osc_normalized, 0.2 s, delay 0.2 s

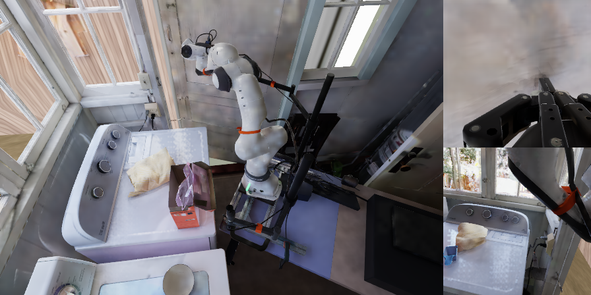R 657 -610 313, 24 -85 -47, -11 45 -88, 0. Camera -124 664 1041, 29 -58 -76, -90 -44 0

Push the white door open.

[0.003, 0.000, -0.002, 0.000, 0.000, 0.000, 1.00]
